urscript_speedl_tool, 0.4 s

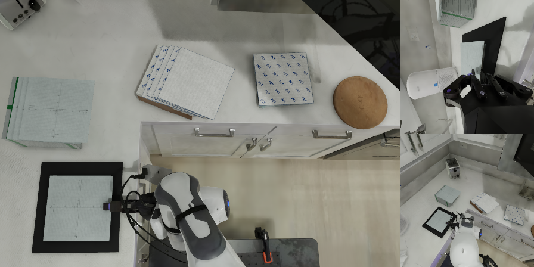R -193 948 13, -91 42 -1, 42 91 2, 20. Camera 990, 6 97 23, 100 -6 0

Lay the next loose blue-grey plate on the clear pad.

speedl(in_tool([0.000, 0.001, -0.001, -0.02, -0.01, -0.01]), a=5)
rq_move(196)
